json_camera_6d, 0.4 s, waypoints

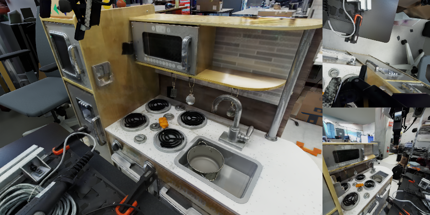R -214 -169 391, -42 71 57, -84 -55 6, 84. Camera 509, -5 -84 -54
{"arm": {"position": [-0.214, -0.169, 0.391], "rotation": [-0.355, 0.448, -0.820, -0.835, -0.546, 0.063], "gripper": 0.084}}

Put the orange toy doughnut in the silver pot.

{"arm": {"position": [-0.175, -0.167, 0.553], "rotation": [-0.291, 0.739, -0.607, -0.752, -0.569, -0.332], "gripper": 0.084}}
